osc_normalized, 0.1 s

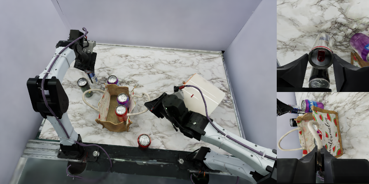R 217 -29 201, 70 49 -52, -13 -63 -77, 9. L 432 321 144, 41 -5 -91, -12 -99 0, 53. Camera -83 5 855, 48 2 -88, 8 -100 2

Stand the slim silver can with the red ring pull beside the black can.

[0.000, 0.000, 0.000, 0.000, 0.000, 0.000, 0.88, -0.009, 0.000, -0.030, 0.000, 0.000, 0.000, 0.74]
